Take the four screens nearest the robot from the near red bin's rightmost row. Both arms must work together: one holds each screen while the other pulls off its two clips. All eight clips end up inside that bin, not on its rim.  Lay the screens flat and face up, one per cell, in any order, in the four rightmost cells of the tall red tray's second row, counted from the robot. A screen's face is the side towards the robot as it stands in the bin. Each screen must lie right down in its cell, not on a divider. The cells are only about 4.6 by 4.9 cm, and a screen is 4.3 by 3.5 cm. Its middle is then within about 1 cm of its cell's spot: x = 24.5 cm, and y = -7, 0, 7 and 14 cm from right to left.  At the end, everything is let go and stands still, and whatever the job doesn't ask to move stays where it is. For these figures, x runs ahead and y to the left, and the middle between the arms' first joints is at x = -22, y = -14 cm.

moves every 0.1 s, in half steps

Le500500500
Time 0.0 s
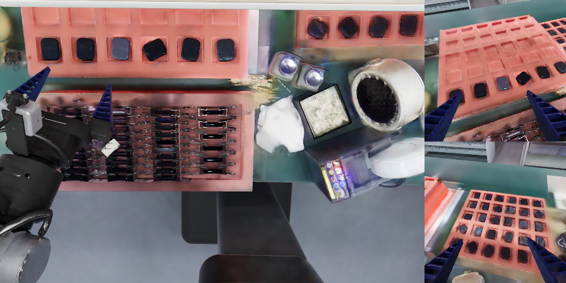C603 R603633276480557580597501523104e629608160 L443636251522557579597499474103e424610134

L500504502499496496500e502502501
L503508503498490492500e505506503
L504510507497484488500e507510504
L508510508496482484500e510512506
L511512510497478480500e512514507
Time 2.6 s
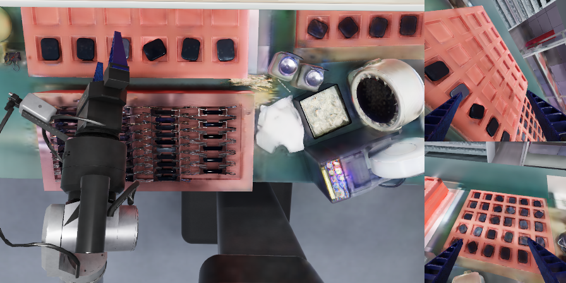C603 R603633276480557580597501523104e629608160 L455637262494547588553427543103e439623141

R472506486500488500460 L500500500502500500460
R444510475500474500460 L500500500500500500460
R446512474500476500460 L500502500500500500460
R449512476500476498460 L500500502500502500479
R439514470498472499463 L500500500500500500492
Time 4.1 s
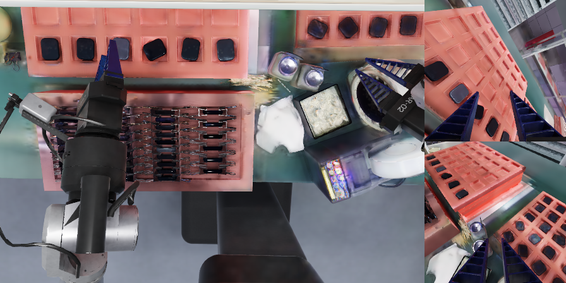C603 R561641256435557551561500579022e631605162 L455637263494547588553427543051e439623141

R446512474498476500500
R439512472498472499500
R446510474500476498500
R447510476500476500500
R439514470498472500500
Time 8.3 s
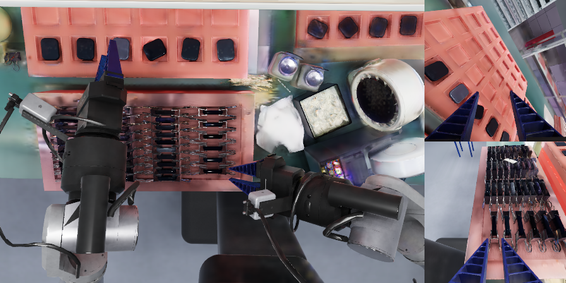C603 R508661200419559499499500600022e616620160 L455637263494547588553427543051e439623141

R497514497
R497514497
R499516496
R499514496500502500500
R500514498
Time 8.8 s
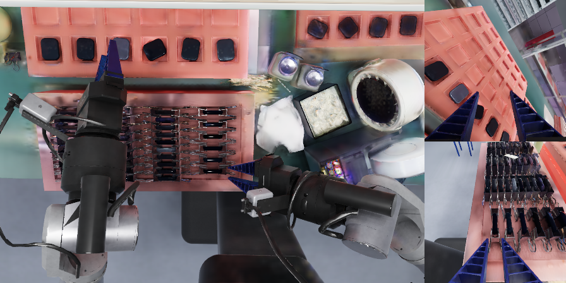C603 R508665199419559500500500600022e615620159 L455637263494547588553427543051e439623141

R500514498
R500514498
R500512498
R495510497
R493510498
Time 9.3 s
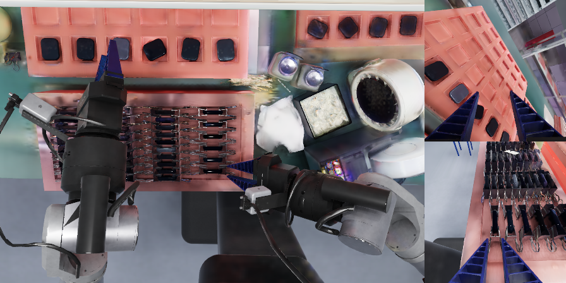C603 R507668199419559500500500600022e614620158 L455637263494547588553427543051e439623141

R491506496e502500510
R491504496e502500510
R496502499
hold
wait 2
R498494500
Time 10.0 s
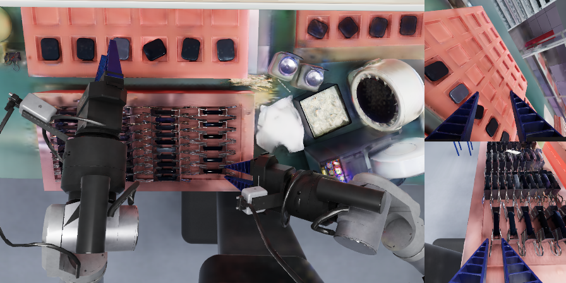C603 R506668199419559500500500600022e614620159 L455637263494547588553427543051e439623141

R498488500
R500476500
R500468502
R501478504
R501492504
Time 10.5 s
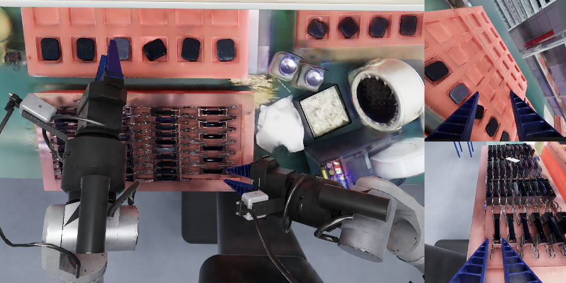C603 R505663198419559500500500600022e615620160 L455637263494547588553427543051e439623141

hold
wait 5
R504504501
R509508502500502500500
R511510503500504502500
R508508500
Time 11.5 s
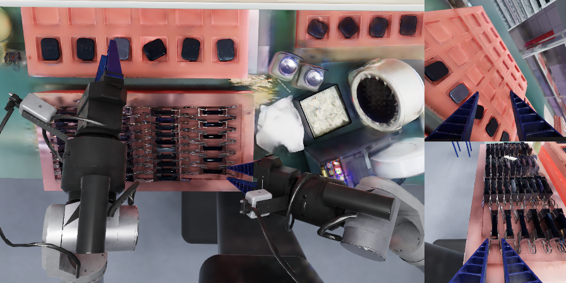C603 R507665199419558501501499600022e616619159 L455637263494547588553427543051e439623141

R504510499
R500512500
R501516498
R499514496
R494512493
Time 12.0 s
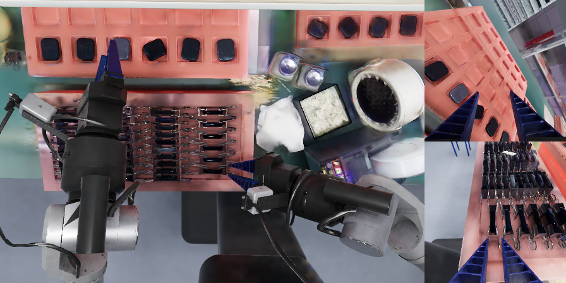C603 R508667200419559502501499600022e616619159 L455637263494547588553427543051e439623141

R490508494
R490506494
R490504494
R492502494
R495502495
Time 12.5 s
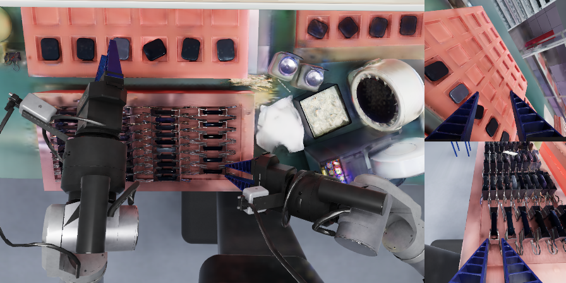C603 R506668199419558502501499600022e615620158 L455637263494547588553427543051e439623141

R497502497
R499502496
R499502496
R499502496
R499502496
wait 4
R500500500500502500485
R500500500500502500485
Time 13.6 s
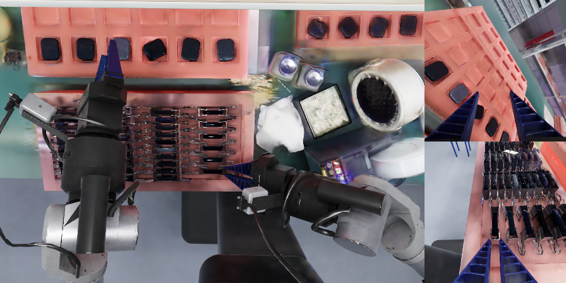C603 R506669199419558502502500600014e614620158 L455637263494547588553427543051e439623141

R500498500500500500493
R500498500500500500494
R500498500500500500494
hold
R500476502
R500450502
R498434509
R498434509
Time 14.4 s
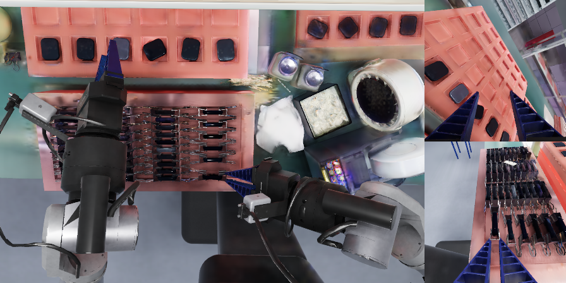C603 R506659198419559501502501600014e614620160 L455637263494547588553427543051e439623141

R492442533495506505490
R484452553490512509490
R488470550493510506490
R486486553489510507490
R481496564486514510490
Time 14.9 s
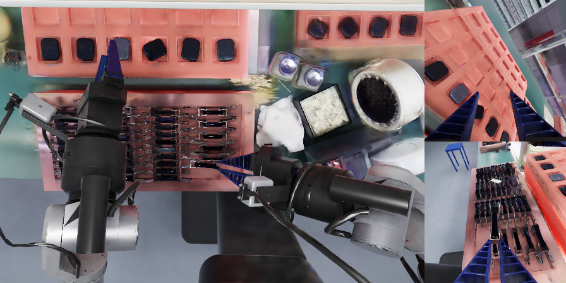C603 R502650210415553503510511599014e610622168 L455637263494547588553427543051e439623141

R480500577486516510490
R489500548489510507490
R490500550489510507490
R480498563486514510490
R477498576486516512490
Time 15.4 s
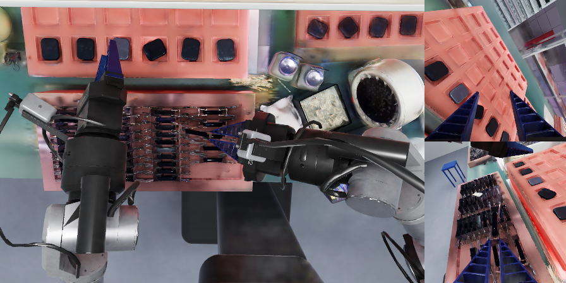C603 R497650224412546506519524595014e604624175 L455637263494547588553427543051e439623141

R489500546491510506490
R489500548489510507490 L515502502
R482498562486514510490 L532504503
R480498577484516510490 L542506504
R489500548489510507490 L527504502
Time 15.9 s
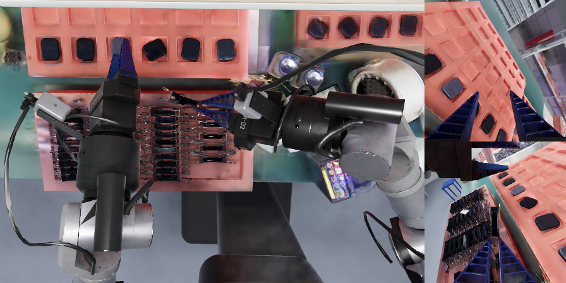C603 R493649238409541510526536589014e597625182 L460638263494546588553426542051e443626143

R489500548491512506490 L524506498e501502504
R482498560486514510490 L528508495e502502501
R477496574484516512490 L535508493
R487500548489510507490 L522506497
R484498543487510507490e491490529 L517508496
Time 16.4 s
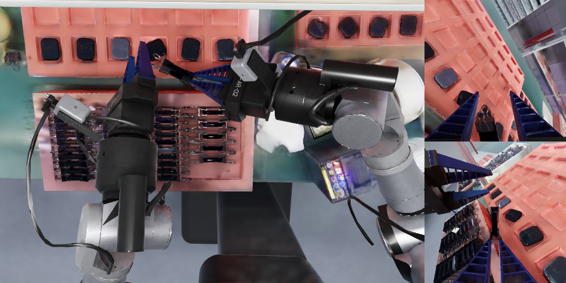C603 R488649251408535516532548582014e590625188 L467639262494546588553426542051e446626143

R475494549486514510490e488488534 L519510493e497498497
R472496546488514509490 L521510493e491496498
R480498528491508506490 L513508495
R483496523491508506490 L510508498
R483494525491508506490e499490521 L510510498
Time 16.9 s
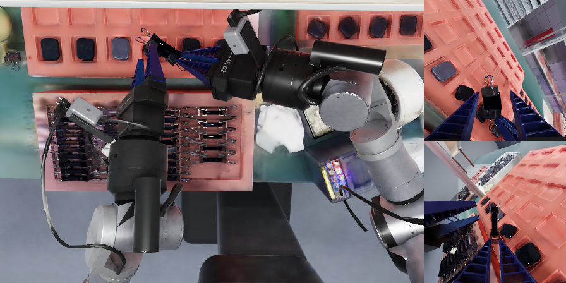C603 R482648260407530521536558573014e586623193 L470640261494546588553427542051e446627143

R482494519493508506490e503488522 L510510498e490496500
R487500514494506501490 L508510498e484496504
R488500509495504503490 L504508499
R490498511497504503490 L504506499
R494498510497504503490e506490515 L502504500
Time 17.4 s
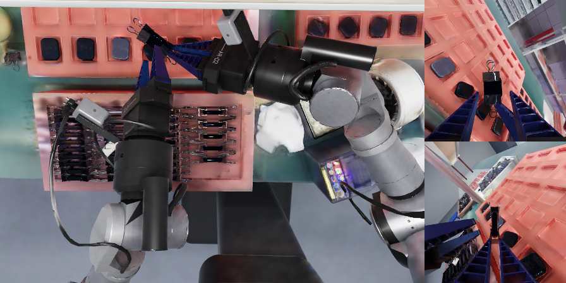C603 R479647263407528524537563568014e585622196 L472642261494547588553427543051e445626144

R495496512497504503490e509488518 L504504499
R494500508 L504504501
R491498506496502501490 L504506499e488496503
R493498506 L502504500e484496504
R499502502
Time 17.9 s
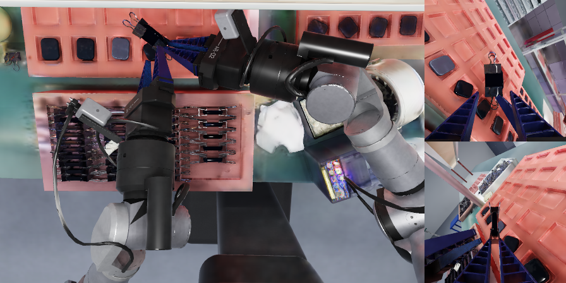C603 R478646264407528525537565566014e586620199 L473642261494547588553426542051e444626144

R500502502e508494506
Re508494506
hold
hold
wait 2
L499506513
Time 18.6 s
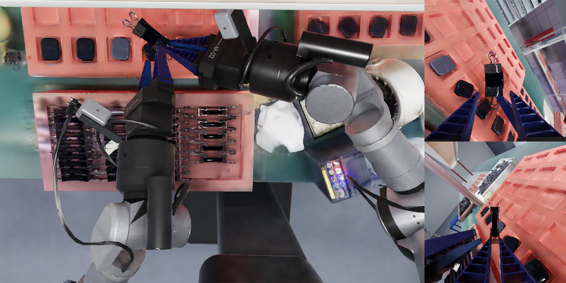C603 R478647265407528525537565566014e587620200 L473643261494547588553427543051e443626145

L497510521500500498500
L496508524
L495504514
L497504511
L499504513
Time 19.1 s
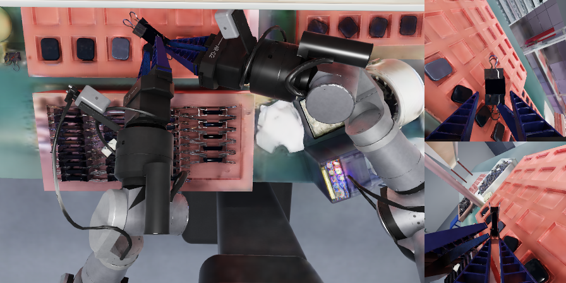C603 R478647265407528525537565566014e587620200 L472645265494547588552426543051e443627148

L499504513500498498500
L499504511
L498504509e491500513
L499504511e489498513
L499504511
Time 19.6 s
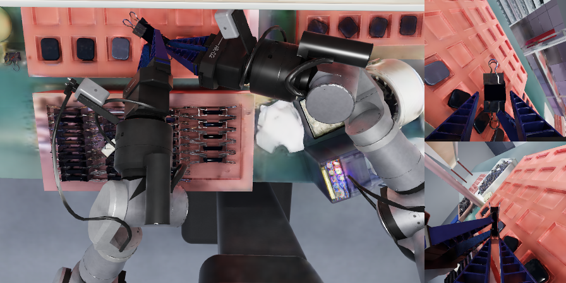C603 R478647265407528525537565566014e587620200 L471646268494547588551426544051e442627151

L499502504
hold
hold
hold
L500498502500500498469
L500500500500500498469
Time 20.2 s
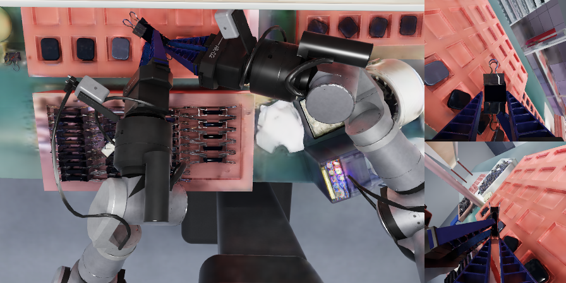C603 R478647265407528525537565566014e587620200 L471646268494548588551426544036e442627152

L500498500500500500482
L500500500500500500487
L500500500500500500487
L500500500500500500487
R505500497
R510502491500502498490
R516504488498504499490
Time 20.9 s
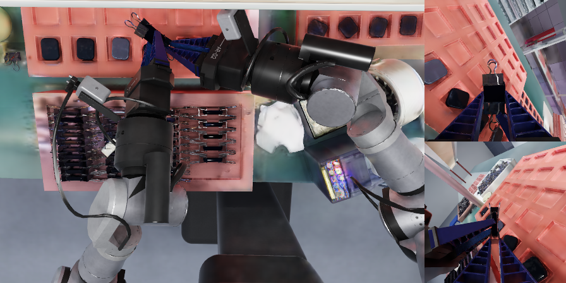C603 R479646264408528526539565565014e588620199 L472646268495548588551425543034e442627152

R517504484498504499490 L494500501
R518506481 L492500502
R519508477498500499490e531498490 L486500503
R523510476e532498488 L496502501
R523506476
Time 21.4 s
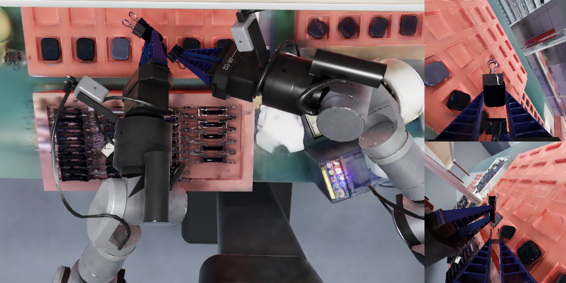C603 R484648260409530528541565564014e595620196 L471646268494548588551426544034e442627152

R528508464509490494490
R532506455519480487490
R524508440521476486490
R513510429521478486490
R504508450512486491490
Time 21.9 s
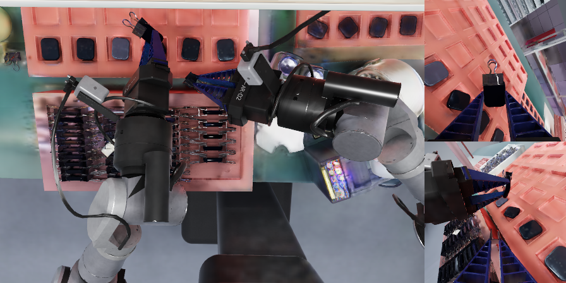C603 R490650248409536519536550579014e604618192 L471646268494548588551426544034e441627152

R502504448513486493490 L500500500504506507490
R505508435518482489490 L500500500507512513490
R501510438512484491490 L498504499507510511490
R502508440514484490490 L500504498507510511490
R504510431518482487490 L500502500508514515490
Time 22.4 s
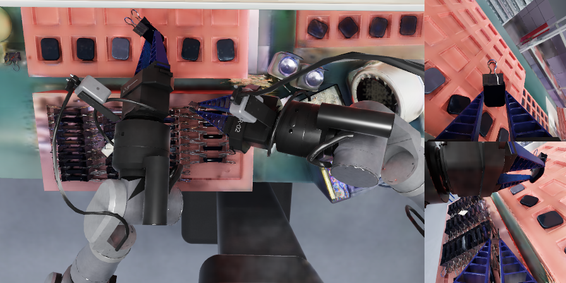C603 R492652234410542512528534590014e608618189 L472646269498542591561429534034e438625149

R501508438512484491490 L498502500505512513490
R501506438513484493490 L498502499505510513490
R504508431518482489490e508506475 L500500500508514515490
R501506438514484490490 L500504498507512511490
R500504440514484490490 L500502498507510511490
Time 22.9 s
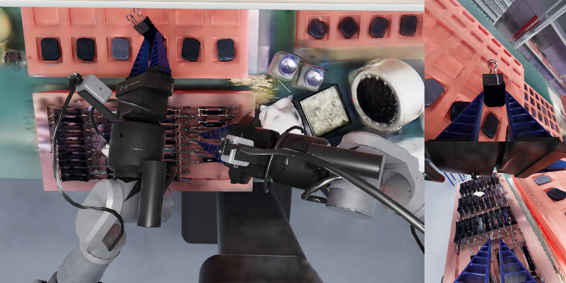C603 R492654219413549506517519597014e610618185 L472646269504536593572434523034e432622148

R504508431518482489490 L500502498508512515490
R503506437513486493490 L500502500505510511490
R501510438512486491490 L500504500505512511490
R504512433516482488490 L502500500508514515490
R501508438512484491490 L498502499505510513490
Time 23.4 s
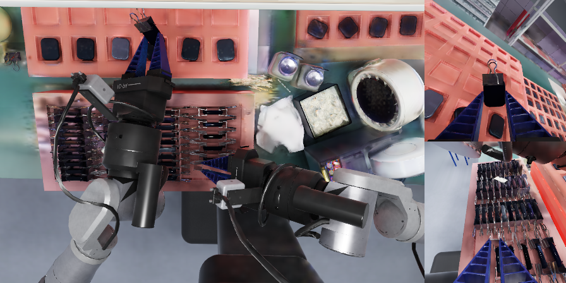C603 R493656204418557502504503600014e611619181 L472646269510531594581442511034e428619147

R500520457507490496490 L500502498505510511490
R498530467504494499490 L500502500507512511490
R502532473 L498504500504510509490
R501526479501498498490 L496502499504506507490
R501524485 L498498500503504503490
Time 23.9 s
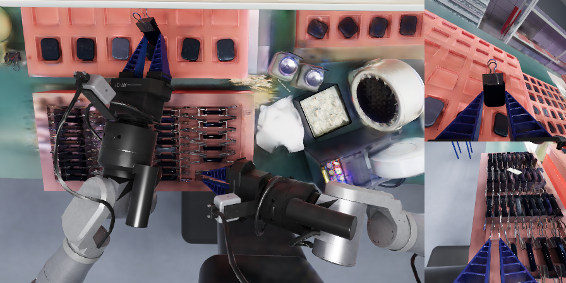C603 R493663198419558500500499600014e612620177 L472647269515528595585448502034e425617147

R500518492
R501516494
R501514496
R501514496
R499512496
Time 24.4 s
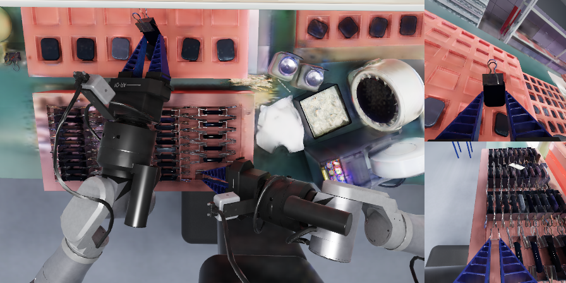C603 R493666197419558500500499600014e611621176 L472647269515528595585448502034e425616147

R501512494
R499510494
R499508496
R500502498
hold
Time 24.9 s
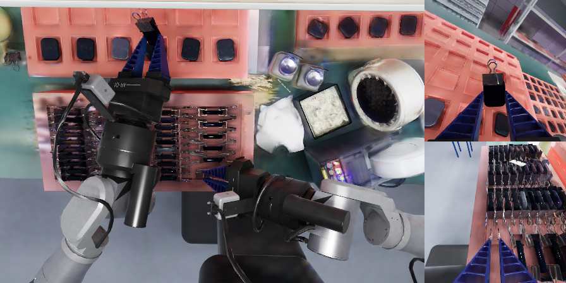C603 R494668197419559500500499600014e611621175 L472646269516528595585448501034e425616147

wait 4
R500500498498500500514
R500500498498500500513
R500502500500500500509
hold
hold
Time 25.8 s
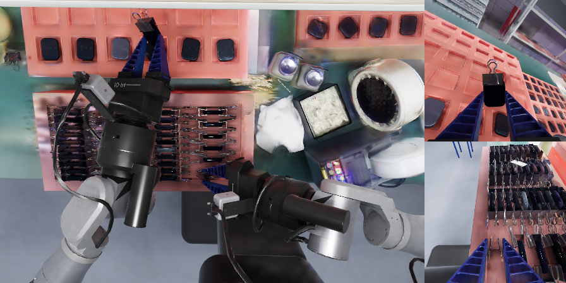C603 R493668196419558500500500600025e611621175 L472646269516528595585448501034e425616147

hold
R502474501
R505448503
R500436535496508507500
R495442563489516515500
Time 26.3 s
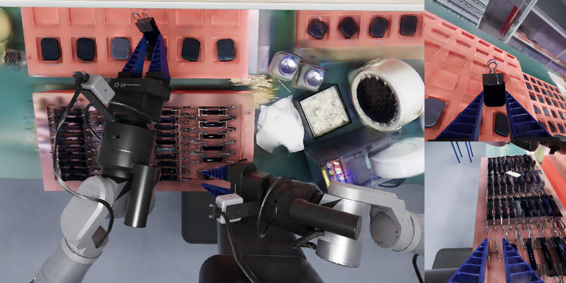C603 R493658199417555500503505600025e612620177 L472646269516528595585448501034e425616147

R494460578488518517500
R494478578487518515500
R496488569488516511500
R494486569487516514500
R492482574487518515500
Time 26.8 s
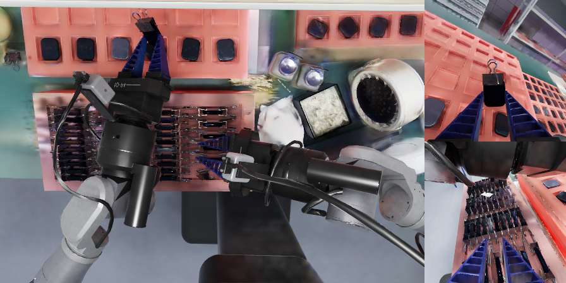C603 R491652217410543507517519597025e612618182 L472646269516528595585448501034e425616147

R494484569489518513500
R493484565487518514500
R493482572487518515500
R494484567489516515500
R494484567487516514500
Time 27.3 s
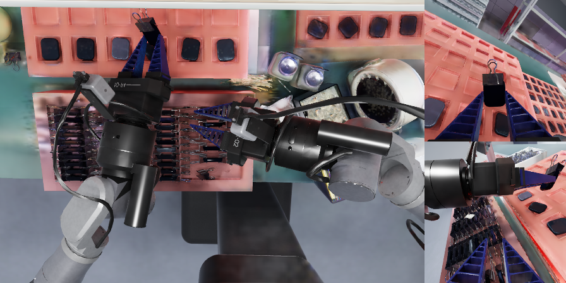C603 R489648233407533516527534590025e609619185 L472646269516528595585448501034e425616147

R493482572485518516500
R494482567489516513500e475512506
R496486567489516513500
R493482572485518516500
R496486567487518514500
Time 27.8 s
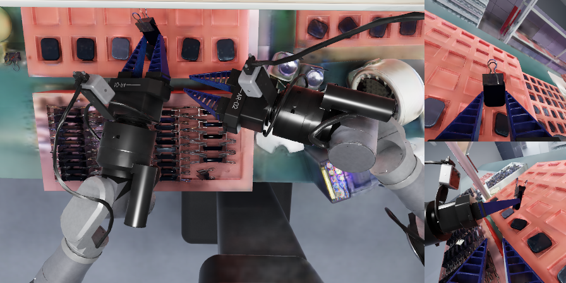C603 R487644250406523527535549580025e602622188 L472646269516528595585448501034e425616147

R493482565487516514500
R491482570485518516500
R492482568487516515500
R480488561489514513500
R468492563492512510500
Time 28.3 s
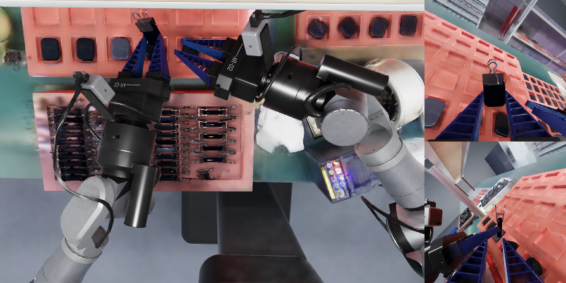C603 R483641265408514537537562569025e593623192 L472646269516528595585448501034e425616147

R472492546494508508500
R474498535497506503500
R467500527
R468500520
R482502513e493488522
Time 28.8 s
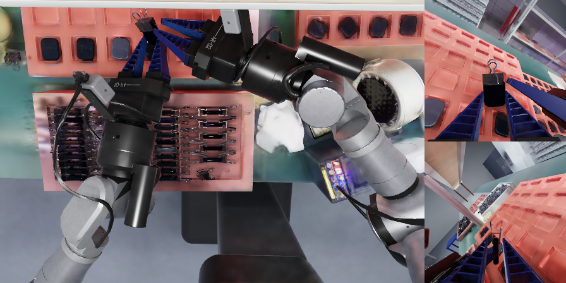C603 R475641272409513540538564566025e584622196 L472646269516528595585448501034e425616147

R484500510e497486523
R483504508
R483502506
R487500507
R488498509
